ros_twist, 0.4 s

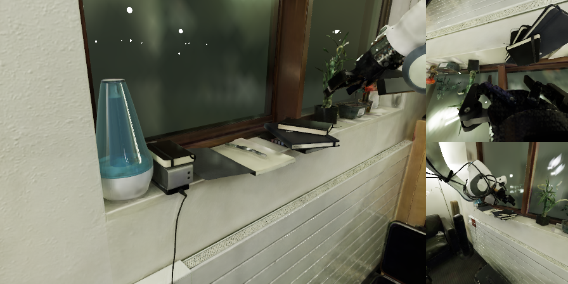R 715 -146 152, 72 -21 -66, 27 96 -1, 88. Camera 317 683 278, 72 -62 -31, -65 -76 0

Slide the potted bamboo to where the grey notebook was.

twist: {linear: {x: 0.018, y: -0.111, z: -0.020}, angular: {x: -0.02, y: -0.08, z: -0.11}}
gripper: {position: 0.088}
